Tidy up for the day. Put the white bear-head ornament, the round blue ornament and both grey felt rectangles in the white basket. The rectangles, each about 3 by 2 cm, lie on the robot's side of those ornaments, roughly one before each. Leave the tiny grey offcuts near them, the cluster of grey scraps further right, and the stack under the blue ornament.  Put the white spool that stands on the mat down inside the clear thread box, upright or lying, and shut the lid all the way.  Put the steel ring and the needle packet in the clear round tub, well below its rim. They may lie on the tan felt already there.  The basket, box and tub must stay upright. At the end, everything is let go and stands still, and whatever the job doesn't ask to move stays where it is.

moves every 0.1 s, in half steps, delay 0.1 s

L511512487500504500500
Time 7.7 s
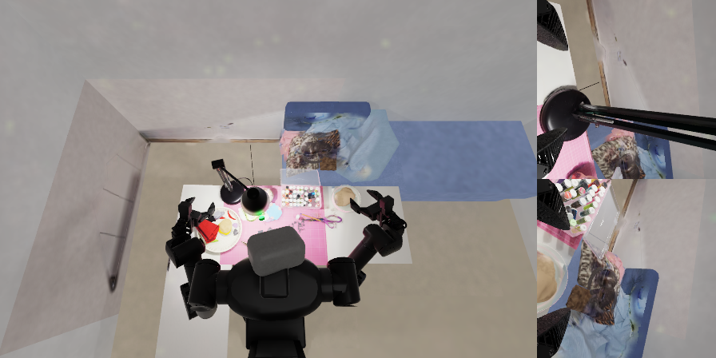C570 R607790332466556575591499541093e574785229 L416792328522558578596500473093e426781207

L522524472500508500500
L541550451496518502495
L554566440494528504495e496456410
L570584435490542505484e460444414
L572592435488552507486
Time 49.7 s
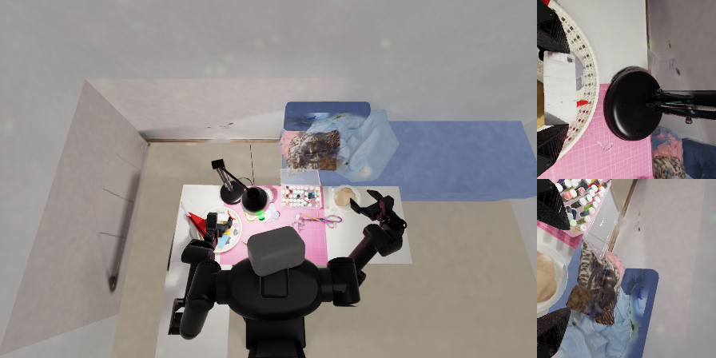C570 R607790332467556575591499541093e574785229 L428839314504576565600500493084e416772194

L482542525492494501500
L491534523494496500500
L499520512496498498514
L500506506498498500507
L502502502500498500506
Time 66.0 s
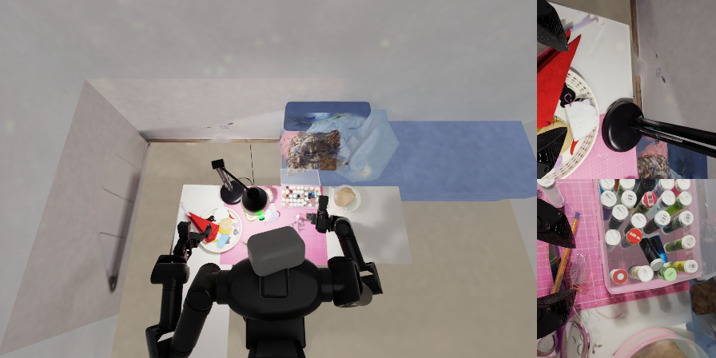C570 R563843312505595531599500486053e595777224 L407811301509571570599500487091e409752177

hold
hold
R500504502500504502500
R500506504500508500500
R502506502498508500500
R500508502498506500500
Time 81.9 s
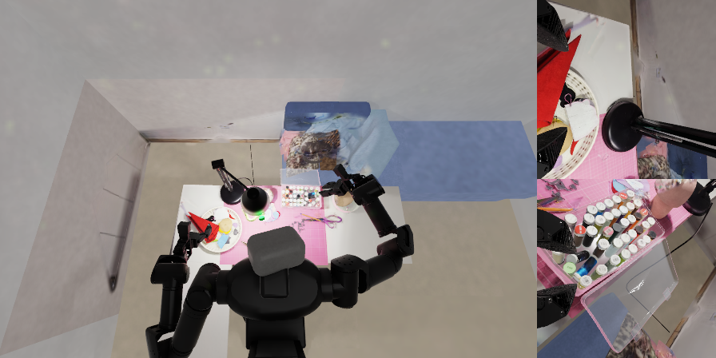C570 R570827347442580515563533570040e617748261 L407811301509571570599500487091e409752177

R528498556483556521506
R526498556483556521509
R526496558483556519506
R522494557483556521509
R520494557483558521506
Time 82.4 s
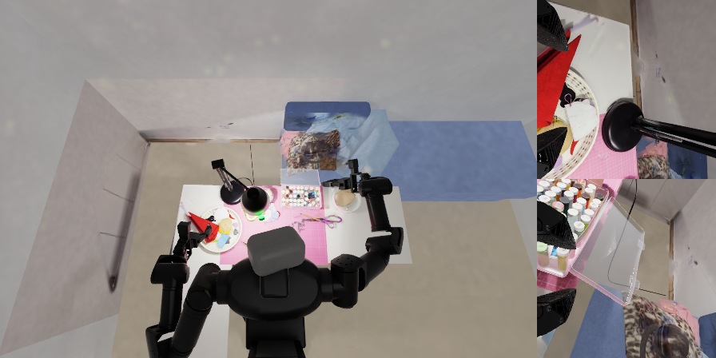C570 R578829360441574532581553525051e608756266 L407811301509571570599500487091e409752177

R516498553483558521509
R509498551486556523506
R503502542487548521508
R498502534489542519505
R483518539495530512500
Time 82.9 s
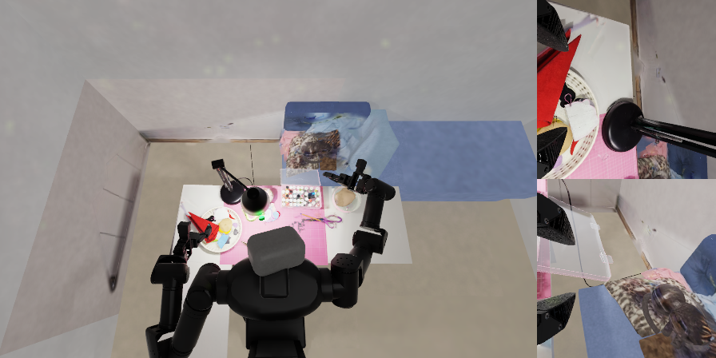C570 R580832370449572547573565479062e597762271 L407811301509571570599500487091e409752177

R469534546499518510500
R452546535496512506500
R448548526496510504500
R453538517498506504500
R469528510498504502500
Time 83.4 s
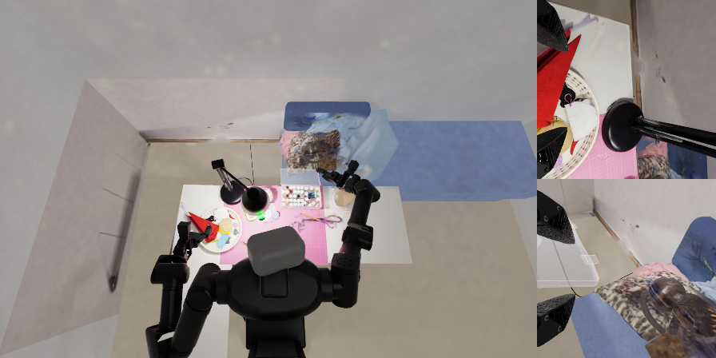C570 R570843377451571550567568469063e588766275 L407811301509571570599500487091e409752177

R485508509
R494500504
R502496504
R502496504
R502496504
R502498504
R502498502
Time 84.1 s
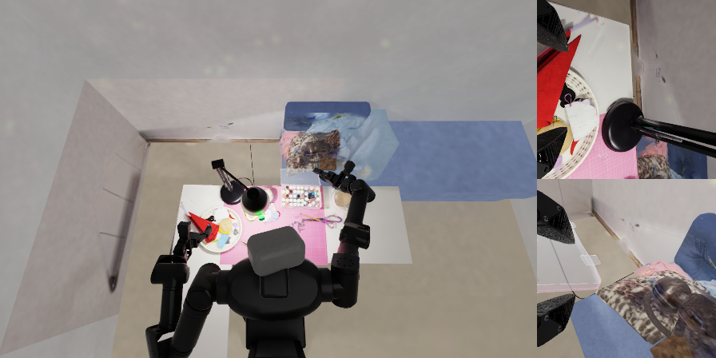C570 R568845378451571551566568468063e586766276 L407811301509571570599500487091e409752177

hold
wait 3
R489514511
R479528521
R473528522
R473522520
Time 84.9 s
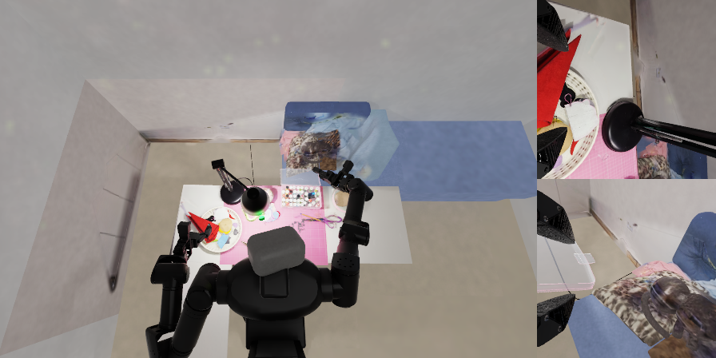C570 R566849382451571551566568468063e585764279 L407811301509571570599500487091e409752177

R483492519508494499500
R487468517516486499500
R497444512528480498500
R498432506534476496500
R497430492538470491500
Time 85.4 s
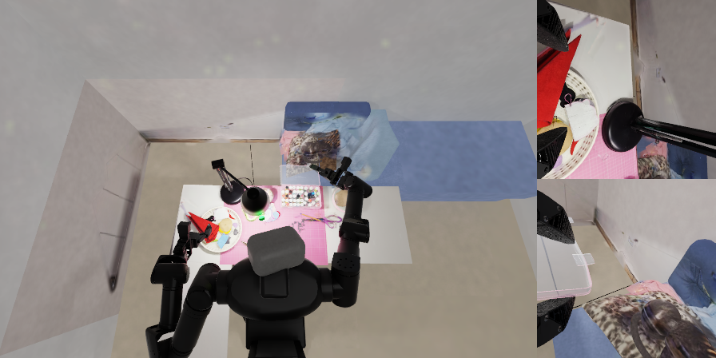C570 R563839386445561557569572490063e588763278 L407811301509571570599500487091e409752177

R495430484539464487500
R496436470541460483500
R495438462541460481500
R493446448539462479506
R492450440537464479506
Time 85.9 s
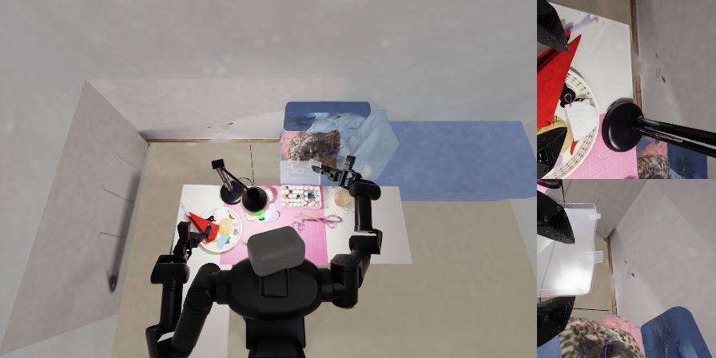C570 R563820380433548557573556539064e599766263 L407811301509571570599500487091e409752177

R491460430535464478509
R493468426534466476506e537500425
R491480422532470476508e529500426
R493486422531472478506
R493496418525474478509
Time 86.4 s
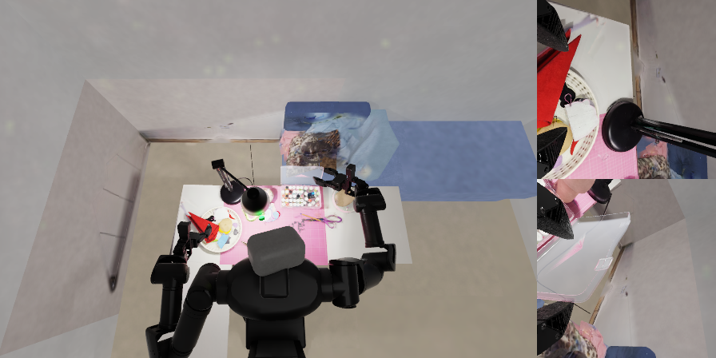C570 R561810363427545552565523572076e609765245 L407811301509571570599500487091e409752177

R494504416520478477507
R495514420519484479506
R495522428517486481500
R494532446523492482488
R494534464529496482487e482516445
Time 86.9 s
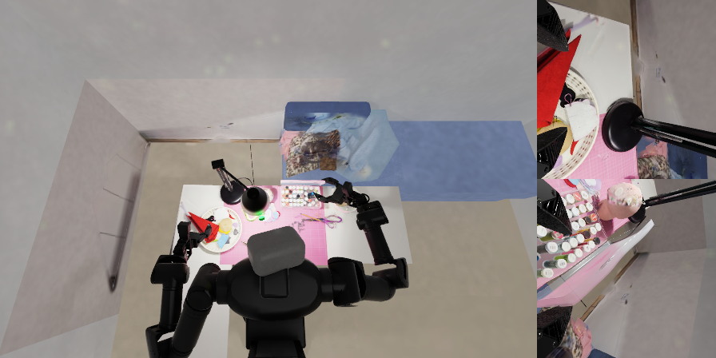C570 R560812346429548552556494583082e614761229 L407811301509571570599500487091e409752177

R489540461525496484485e478516447
R489536459521498485491
R493536460515500485494
R489534463513500487500
R490534467511502489500
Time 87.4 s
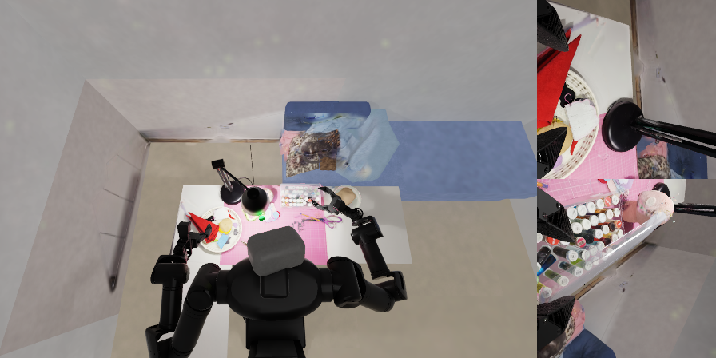C570 R559821338435547560552470580066e611762218 L407811301509571570599500487091e409752177

R490536467509504489500
R490532467506504494500
R490528467
R494522464498502502500
R499520462494504504500e486500469
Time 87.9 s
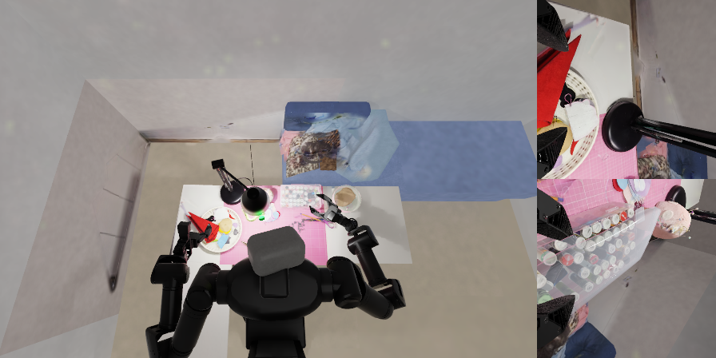C570 R557828330439547564553464577066e608763211 L407811301509571570599500487091e409752177

R500518466494504504500e484502471
R500516470496504504500
R500518476496504504500
R503522482496504504500
R501516490
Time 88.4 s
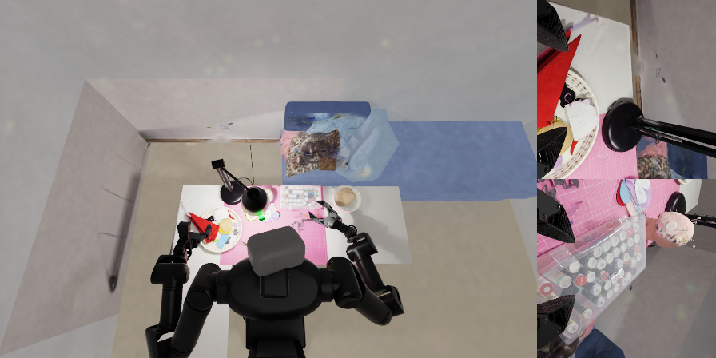C570 R557832323439547564557469576066e606762205 L407811301509571570599500487091e409752177

R500508494
hold
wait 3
R501476492
R503452484
R518420467493502488511
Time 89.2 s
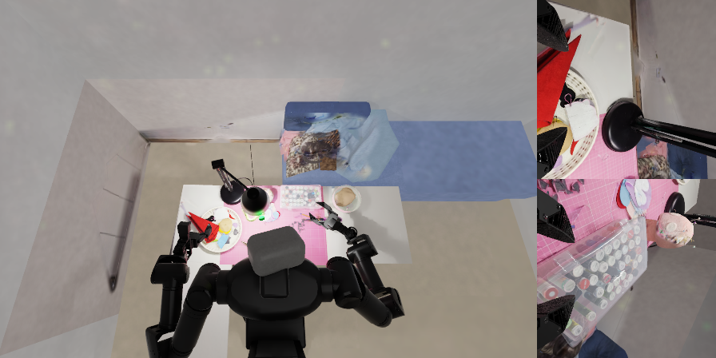C570 R557828321440547564558470576066e607758201 L407811301509571570599500487091e409752177

R533404450485506479511
R530396446484506477520
R531412448486506477515e496436438
R522434462491504485514e487462455
R516454477493504490508
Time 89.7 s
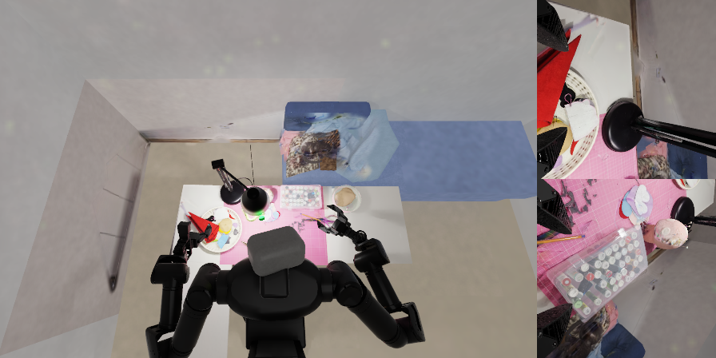C570 R565808309453565560557470576088e611744189 L407811301509571570599500487091e409752177

R509478489498502494500
R502490498
hold
hold
hold
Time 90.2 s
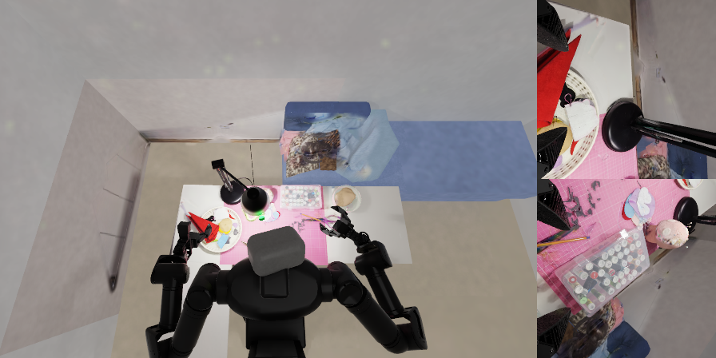C570 R566805308455567560557470576092e610741186 L407811301509571570599500487091e409752177

hold
hold
hold
hold
hold
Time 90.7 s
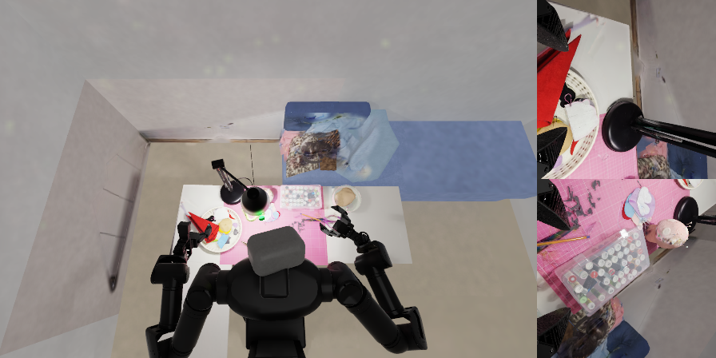C570 R566805308456567560557470576092e610741186 L407811301509571570599500487091e409752177

hold
hold
hold
hold
hold
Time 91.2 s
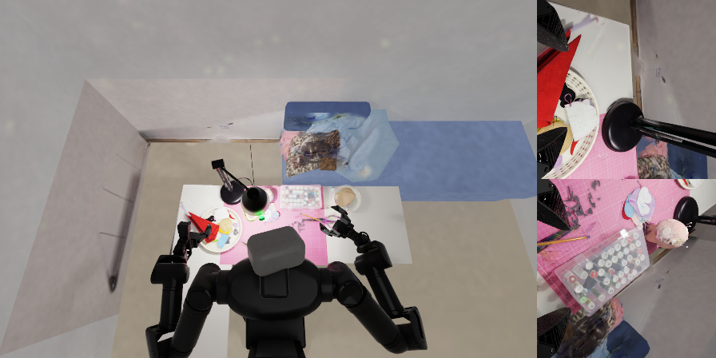C570 R566805308456567560557470576092e610741186 L407811301509571570599500487091e409752177

done
